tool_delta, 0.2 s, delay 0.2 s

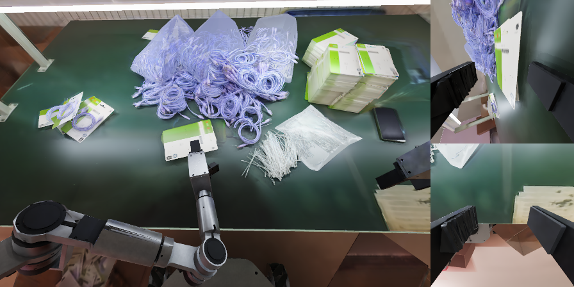R 436 416 136, -1 100 -2, 100 1 -2, 72. L -70 495 260, -19 38 90, 8 92 -37, 72. Camera 552, -2 86 52, 100 2 0

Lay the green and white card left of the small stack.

R500500500 L500493532500498499501
